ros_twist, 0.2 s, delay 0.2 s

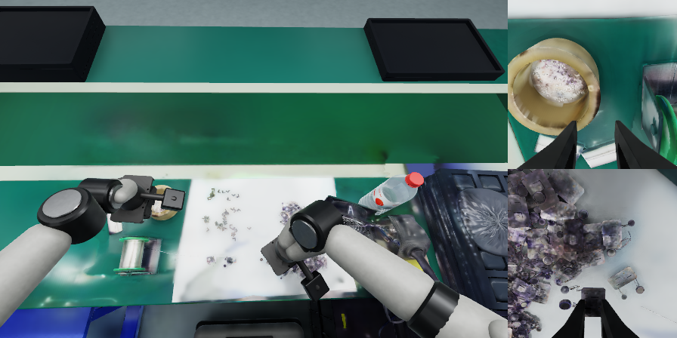R 433 -82 55, -2 0 -100, -55 83 1, 11. L 537 247 101, 0 0 -100, -100 7 0, 26. Camera 377 3 666, 43 -3 -90, -2 -100 2

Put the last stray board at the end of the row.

right_twist: {linear: {x: -0.017, y: 0.139, z: -0.004}, angular: {x: -0.01, y: 0.00, z: -0.01}}
right_gripper: {position: 0.006}
left_twist: {linear: {x: 0.000, y: 0.000, z: 0.000}, angular: {x: 0.00, y: 0.00, z: 0.00}}
left_gripper: {position: 0.025}
